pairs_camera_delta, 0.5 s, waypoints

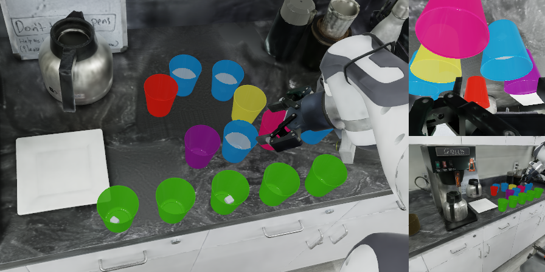R 129 -25 916, -70 17 69, -34 77 -54, 88. Camera 854, 15 -53 -83

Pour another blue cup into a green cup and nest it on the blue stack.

position x=-16 y=+17 z=+6 rotation rx=-0.3 ry=-1.8 rz=-3.9
